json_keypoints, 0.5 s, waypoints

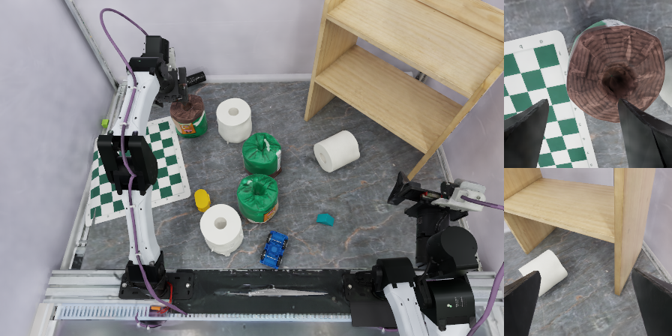R 173 -337 297, 97 -23 5, -22 -97 -10, 89. L 529 295 150, 51 5 -86, 9 -100 -1, 67. Camera -161 11 951, 49 3 -87, 1 -100 -3
{"right": {"points": [56.2, -310.3, 291.0, 184.9, -284.3, 302.5, 160.9, -390.5, 292.0]}, "left": {"points": [468.5, 288.4, 252.9, 533.5, 251.6, 149.4, 525.3, 338.0, 149.9]}}

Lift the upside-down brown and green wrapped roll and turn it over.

{"right": {"points": [56.1, -310.3, 291.1, 184.9, -284.3, 302.6, 160.9, -390.5, 292.1]}, "left": {"points": [478.8, 287.7, 215.4, 544.2, 251.6, 112.1, 535.9, 337.2, 112.8]}}
